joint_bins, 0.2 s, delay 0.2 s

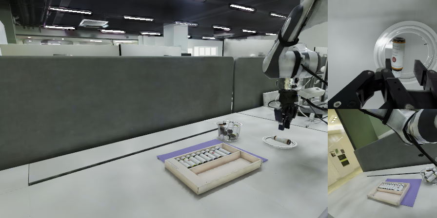R joints -23 40 -15 -106 17 143 -43, 509 -391 77, 0 -1 -100, 11 99 -1, 34. Camera 150 499 354, 80 -55 -22, -57 -82 -2

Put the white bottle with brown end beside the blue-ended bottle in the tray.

126 135 130 132 128 131 128 104
